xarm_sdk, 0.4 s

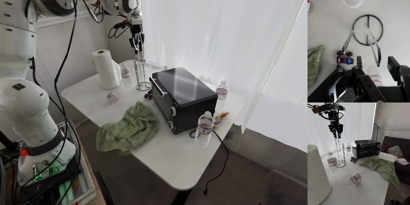R 632 308 288, -3 -1 -100, 91 41 -3, 46. Camera 154 -572 635, 42 66 -62, 81 -58 -7
arm.set_servo_cartesian([631.8, 308.2, 287.7, -178.3, 0.1, 114.4])
arm.set_gripper_position(445)

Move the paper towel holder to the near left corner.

arm.set_servo_cartesian([644.2, 313.8, 266.9, -179.8, -0.1, 113.9])
arm.set_gripper_position(53)
